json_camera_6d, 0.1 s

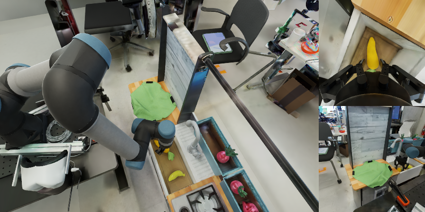R 31 245 953, -1 52 86, 67 -63 39, 50. Camera 891, 0 -51 -86
{"arm": {"position": [0.031, 0.245, 0.953], "rotation": [-0.738, -0.581, 0.344, 0.675, -0.629, 0.386], "gripper": 0.050}}

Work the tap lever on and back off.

{"arm": {"position": [0.033, 0.246, 0.951], "rotation": [-0.734, -0.585, 0.345, 0.679, -0.626, 0.384], "gripper": 0.050}}
